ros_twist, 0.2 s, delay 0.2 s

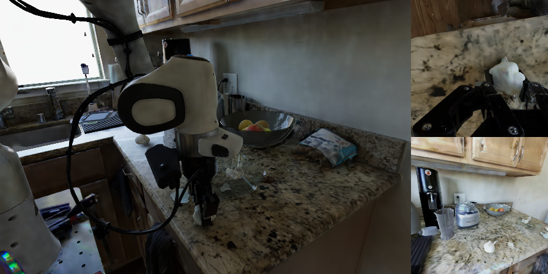R 346 -122 22, -1 0 -100, 21 98 0, 32. Camera 123 -492 386, 51 78 -37, 82 -56 -5

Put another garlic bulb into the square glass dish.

twist: {linear: {x: 0.023, y: 0.021, z: 0.226}, angular: {x: 0.01, y: 0.02, z: 0.27}}
gripper: {position: 0.000}
